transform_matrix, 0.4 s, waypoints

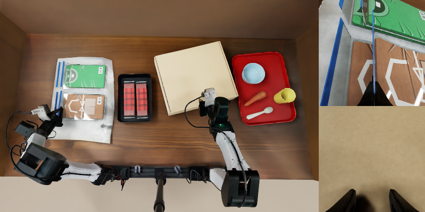R 369 -222 100, 68 18 -71, 26 -97 0, 36. L 317 518 62, 84 -22 -50, -2 -92 39, 1. Camera 154 0 1056, 18 0 -98, 1 -100 0
right matrix: 0.687 0.258 0.679 0.369 0.180 -0.966 0.185 -0.222 0.704 -0.005 -0.710 0.100; gripper: 0.036
left matrix: 0.546 -0.015 0.838 0.317 0.318 -0.921 -0.224 0.518 0.775 0.389 -0.498 0.062; gripper: 0.001

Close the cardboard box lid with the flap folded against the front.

right matrix: 0.691 0.260 0.674 0.367 0.181 -0.966 0.187 -0.222 0.699 -0.008 -0.715 0.098
left gripper: 0.000
